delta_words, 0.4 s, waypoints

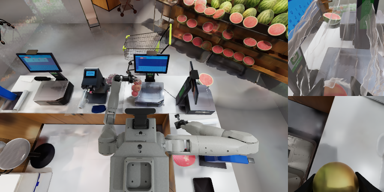R 350 1288 366, -5 95 32, 94 -6 33, 46. L -89 1100 817, 96 26 14, 13 7 -99, 32. Camera 1471, -1 88 48, 100 1 0

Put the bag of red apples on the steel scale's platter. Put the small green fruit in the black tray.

R right 45 down 15 near 119 tipnear 8 cw 6 tipright 6 close 11 L right 87 up 9 near 11 tipaway 3 tipright 1 close 10
